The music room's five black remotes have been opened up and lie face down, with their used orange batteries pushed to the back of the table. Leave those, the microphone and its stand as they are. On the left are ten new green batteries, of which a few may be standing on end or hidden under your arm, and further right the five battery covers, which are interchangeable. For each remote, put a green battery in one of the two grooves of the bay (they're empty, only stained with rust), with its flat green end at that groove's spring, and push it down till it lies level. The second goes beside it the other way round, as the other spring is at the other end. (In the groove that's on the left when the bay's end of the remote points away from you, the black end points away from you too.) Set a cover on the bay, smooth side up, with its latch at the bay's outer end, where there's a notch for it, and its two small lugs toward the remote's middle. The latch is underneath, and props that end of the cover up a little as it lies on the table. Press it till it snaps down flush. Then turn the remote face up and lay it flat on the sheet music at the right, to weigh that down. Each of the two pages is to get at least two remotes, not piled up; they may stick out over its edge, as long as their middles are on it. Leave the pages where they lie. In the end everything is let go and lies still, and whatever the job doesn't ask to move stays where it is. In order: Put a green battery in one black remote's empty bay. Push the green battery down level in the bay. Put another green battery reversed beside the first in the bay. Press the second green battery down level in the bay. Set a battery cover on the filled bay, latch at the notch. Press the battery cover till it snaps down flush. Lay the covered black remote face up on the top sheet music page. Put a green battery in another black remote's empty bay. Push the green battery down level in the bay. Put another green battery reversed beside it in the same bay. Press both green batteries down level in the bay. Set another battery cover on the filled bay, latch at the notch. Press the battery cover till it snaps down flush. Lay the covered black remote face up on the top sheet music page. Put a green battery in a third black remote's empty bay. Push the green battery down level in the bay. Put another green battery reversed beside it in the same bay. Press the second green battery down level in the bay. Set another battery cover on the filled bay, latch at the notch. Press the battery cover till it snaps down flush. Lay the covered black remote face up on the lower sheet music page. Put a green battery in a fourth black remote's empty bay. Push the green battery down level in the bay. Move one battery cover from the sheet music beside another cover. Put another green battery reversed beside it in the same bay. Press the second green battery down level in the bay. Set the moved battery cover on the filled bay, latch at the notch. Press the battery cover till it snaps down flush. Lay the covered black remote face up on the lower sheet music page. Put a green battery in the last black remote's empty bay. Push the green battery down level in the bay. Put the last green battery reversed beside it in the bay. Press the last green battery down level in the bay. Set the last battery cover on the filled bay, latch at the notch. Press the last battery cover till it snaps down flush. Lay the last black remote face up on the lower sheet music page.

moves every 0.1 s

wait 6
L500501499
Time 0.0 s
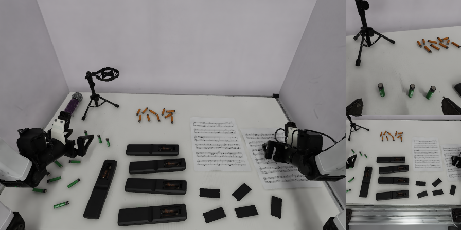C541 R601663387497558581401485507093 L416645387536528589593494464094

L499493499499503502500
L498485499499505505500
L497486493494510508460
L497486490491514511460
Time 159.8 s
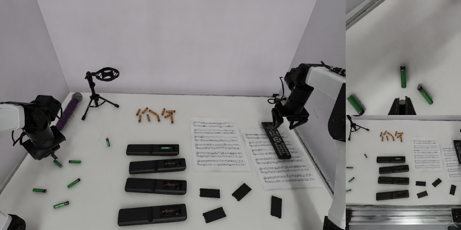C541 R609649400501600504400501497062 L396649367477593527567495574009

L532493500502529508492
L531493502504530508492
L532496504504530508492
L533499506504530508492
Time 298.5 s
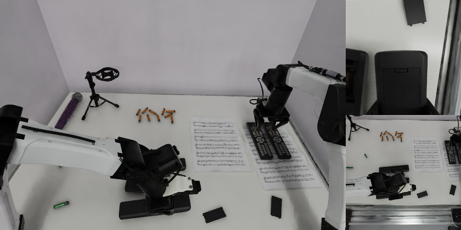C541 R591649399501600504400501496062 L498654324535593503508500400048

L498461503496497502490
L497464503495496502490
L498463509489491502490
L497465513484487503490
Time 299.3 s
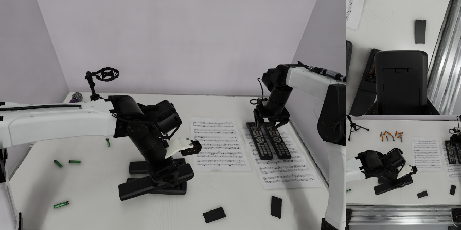C541 R591649399501600504400501496062 L499633333539592493529480406048

R496494498500501502500 L505510519474481496490
R493488496500501504500 L509505521475481493490
R483477494499501510532 L511502521477482491490
R475465492500501516532 L513500521480483489490
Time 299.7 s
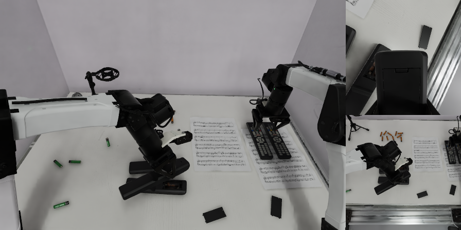C541 R589648397497600502400498496083 L497635340545588483545462419048

R472459493501501518520 L516499519483486489490
R465462490502502522500 L516500521483485488490
R459466488502502526500 L515503524481484487490
R454473487502502529500 L514504528480482486490
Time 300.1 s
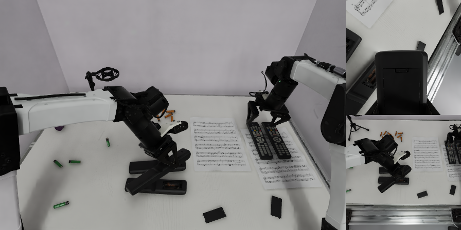C541 R581640395479598503402479497093 L500632346557580481552447433048

R451482485501502531500 L512506529480482485490
R449488486500502533500 L511508528480482484490
R447489490501501534500 L511508527480482483490
R445486493503501534500 L511503528481482481490
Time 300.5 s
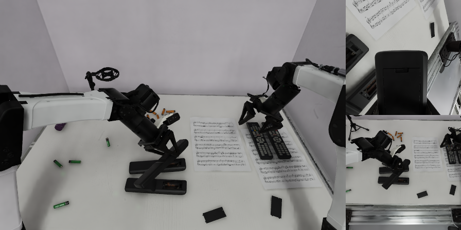C541 R570639389455589500411455502093 L500633354570570482556432452048

R444483494505501535500 L512495530483482479490
R444480495505502535500 L512489531485483477490
R445478496506502536500 L511484532487483476490
R446477498505502536500 L510489532488483476490
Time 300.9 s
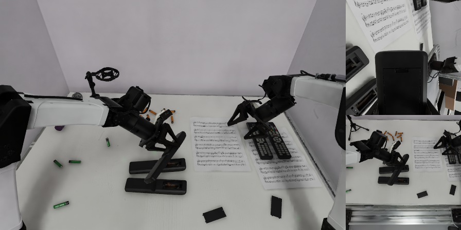C541 R556639385432573501427432504093 L502633362582556489552418474048

R447477497505502536500 L509495532488483476490
R448474498504502536500 L508493532490484475490
R449471498504502537500 L508491533491484475490
R450466498504501537500 L507491535493484474490
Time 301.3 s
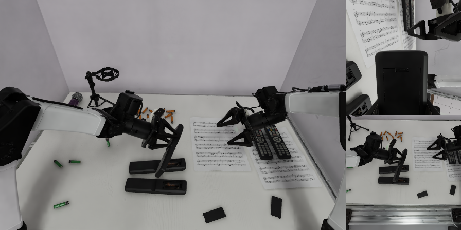C541 R543640381415552503448415510093 L503633370592539500539408491048

R450463497505501538500 L505493534495483475490
R452461493506499538500 L503494534496483475490
R453459490507498538500 L500493535498482475490
R451462487509497536500 L499492536500482476490
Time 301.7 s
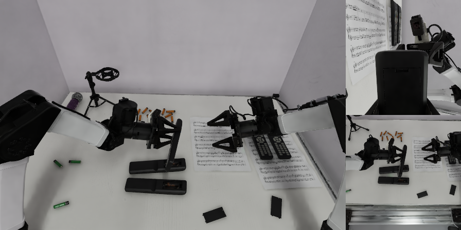C541 R531637379405529507472405513093 L504633377597521513521402503048

R447469483510496534500 L497493534502482478490
R450479480509496530500 L496493529503484482490
R448492480508496523500 L495495524504487485490
R450496482507497517500 L495498519504489489490
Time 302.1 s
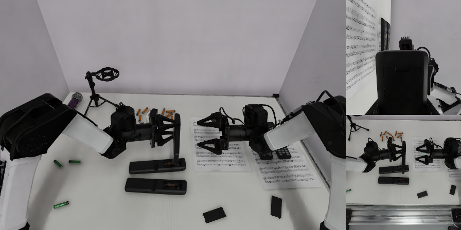C541 R518636376401511504490401510093 L505632383596508525507400505048

R457494489509499513500 L495502515504491491490
R471489498509501509500 L495505512503493493490
R480487506509502507500 L496506509503495495490
R483489510508503505500 L496506506502496497490
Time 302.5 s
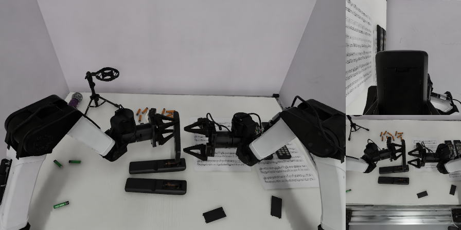C541 R509636372400504502496400507093 L504632386595503530502400504048

R484492508507502504500 L497506505502497498490
R484495504506501503500 L496506504502498498490
R485497502505500502500 L496507504502498498490
R486497503505501502500 L496507504502498498490
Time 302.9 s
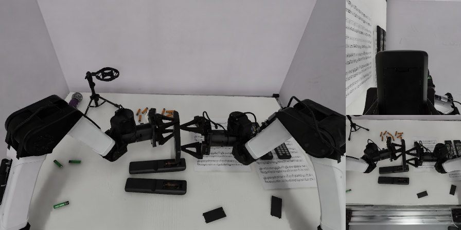C541 R505635373400503502497400505093 L504632386595503531502400504048

R488498504505501502500 L497507504503498499490
R489499503504500502500 L497508504502498499490
R490500502504500502500 L497508504502498499490
R492499502504500501500 L497507503
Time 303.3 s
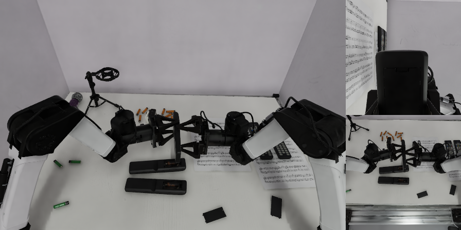C541 R503635372400503502497400504093 L504634386595503531502400504048

R493498502504500502500 L498503502
R495498503504500502500 L498498501503499498490
R495498503504500502500 L498496501
R496498503504500502500 L499497501
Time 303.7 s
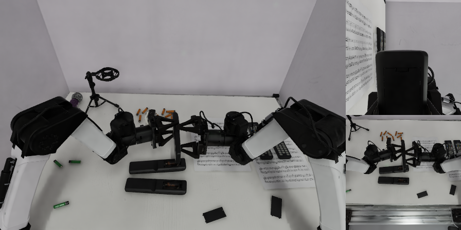C541 R502634372400503502497400504093 L504634386595501532500400501048

R496499503504500502500
R496498502504500501500 L499502501
R497497501504500501500 L499502501
R499496500503500501500 L499502501
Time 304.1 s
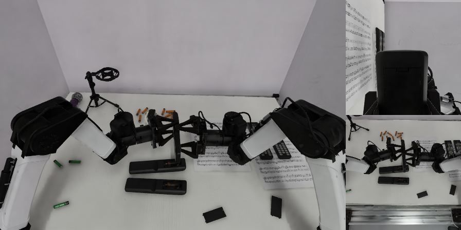C541 R501635373400502502498400503093 L504634386595500532500400501048

R500496500 L499502501
R500498500 L499502501
R500499501
R501499501
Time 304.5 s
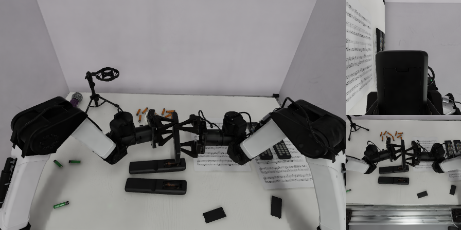C541 R501634373400502502498400501093 L504634387595501532500400501048

hold
R500500500500500500460
R500500500500500500460
R500500500500500500460
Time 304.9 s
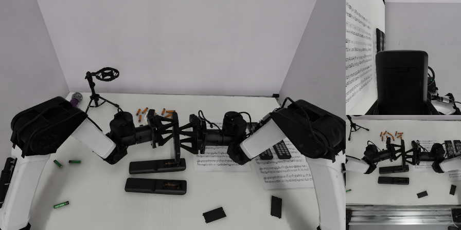C541 R501634373400502502498400501051 L504634387595500532500400500048

R500500500500500500482
R500499500500500500488 L501502500
R500498500500500500489 L500503500
R500498500500500500489 L500502500
R501498500500500500489 L501502500
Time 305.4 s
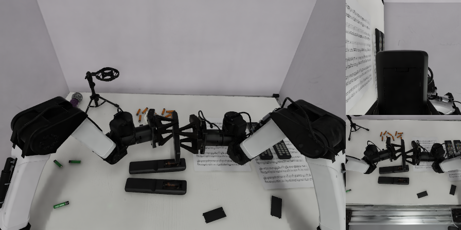C541 R501635373400502502498400501048 L503634387595500532500400500048

L501502500498500501532
L500502500499500501531
L500502500499500501524
L501500499
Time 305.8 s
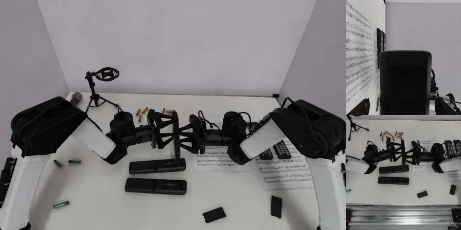C541 R501635373400502502498400501048 L504634387595501532501400501078

L500499499
L500499500
R500498500
R500498500 L501498499
R500498500 L500498499
R500498500
hold
L501498499
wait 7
L496489499502500499500
L493479497503500497500
R502491500502500500490 L481480493503501497500
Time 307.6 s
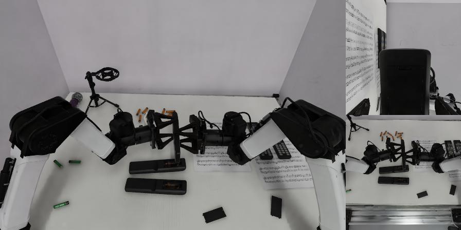C541 R501635373400502502498400502048 L503634386595501532501400501078

R504483499504500500490 L471481490504501497500
R512486499504500493490 L465488490503500499500
R520493499504500487490 L464492490503499500500
R529505498502500479490 L468493491504497505460
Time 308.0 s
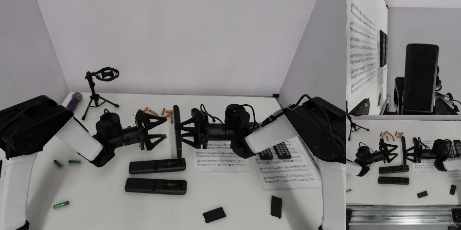C541 R503627374400506504493400495048 L492633383593503535503400502071

R536518497499500473490 L469494492504494510460
R538528494496499469490 L466495494503491515465
R538529492495498468490 L461501496501488518489
R538527492495499468490 L457510498498485521494
